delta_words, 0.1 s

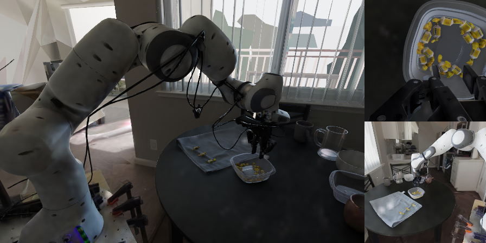R 321 482 719, -1 100 0, -48 0 88, 38. Camera 601, -1 41 91, 100 1 0

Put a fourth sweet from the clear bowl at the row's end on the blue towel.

R right 1 down 24 away 3 tipaway 0 close 19
